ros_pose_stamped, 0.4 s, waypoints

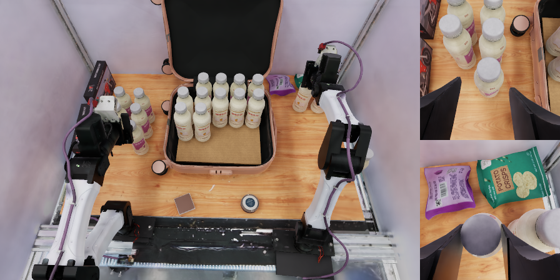R 589 -342 183, 88 -5 -47, -6 -100 1, 40. L 264 322 247, 92 5 -39, 6 -100 -1, 57. Camera -189 -25 961, 51 6 -86, 10 -100 -2
right_pose: {position: {x: 0.5891, y: -0.3418, z: 0.1829}, orientation: {x: 0.857, y: -0.022, z: 0.515, w: 0.016}}
right_gripper: {position: 0.0403}
left_pose: {position: {x: 0.2640, y: 0.3224, z: 0.2470}, orientation: {x: -0.833, y: -0.021, z: -0.553, w: 0.018}}
left_gripper: {position: 0.0566}

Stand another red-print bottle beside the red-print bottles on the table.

right_pose: {position: {x: 0.5902, y: -0.3425, z: 0.1849}, orientation: {x: 0.856, y: -0.024, z: 0.516, w: 0.016}}
right_gripper: {position: 0.0590}
left_pose: {position: {x: 0.2640, y: 0.3224, z: 0.2468}, orientation: {x: -0.833, y: -0.022, z: -0.552, w: 0.018}}
left_gripper: {position: 0.0565}
